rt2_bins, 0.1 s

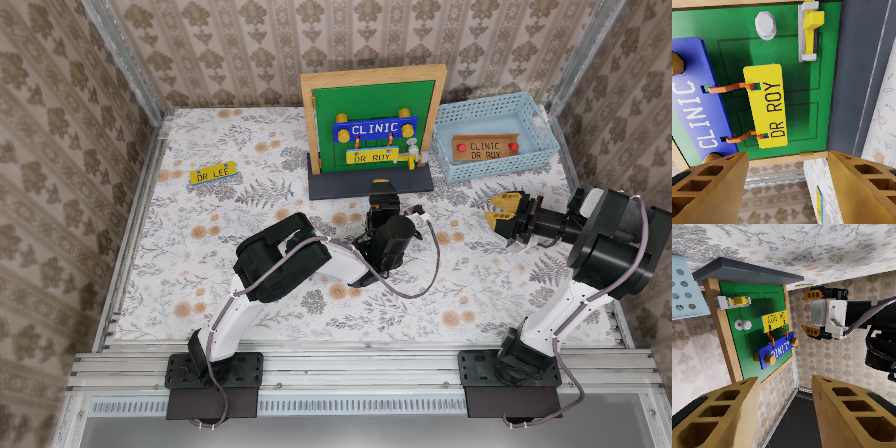R 309 -295 144, 45 88 -18, -88 47 12, 38. L 375 -48 116, 99 8 -11, -11 4 -99, 61. Camera -181 22 950, 49 3 -87, 0 -100 -3

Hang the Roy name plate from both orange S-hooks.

0 128 128 128 128 128 128 149 128 128 129 128 127 129 86
